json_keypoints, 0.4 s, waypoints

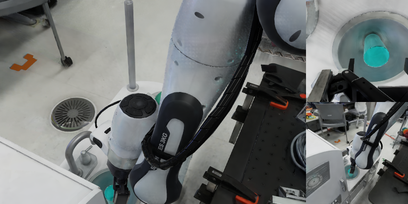R 580 174 42, 17 13 -98, -62 79 0, 79. Camera 309 438 820, 33 -56 -76, -86 -50 0
{"arm": {"points": [559.5, 158.0, 159.6, 610.2, 134.8, 42.4, 549.1, 212.4, 42.3]}}

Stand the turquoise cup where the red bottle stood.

{"arm": {"points": [572.1, 165.7, 103.3, 620.7, 141.3, -14.5, 561.2, 220.4, -14.0]}}
